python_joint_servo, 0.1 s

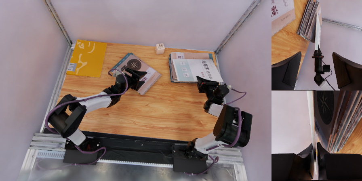R joints -20 98 35 45 -23 83, 432 -363 125, 95 6 -29, -29 -2 -96, 5. L joints -36 97 48 31 -2 -95, 382 -9 172, 79 -53 -32, 31 -11 94, 67. Camera -42 17 921, 41 1 -91, 7 -100 2
right.servo_j([-0.356, 1.718, 0.609, 0.793, -0.407, 1.452])
right.gripper.move(0.005)
left.servo_j([-0.633, 1.701, 0.845, 0.543, -0.038, -1.661])
left.gripper.move(0.067)

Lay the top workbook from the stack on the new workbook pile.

right.servo_j([-0.313, 1.622, 0.643, 0.633, -0.317, 1.471])
right.gripper.move(0.000)
left.servo_j([-0.737, 1.723, 0.912, 0.471, -0.210, -1.705])
left.gripper.move(0.075)
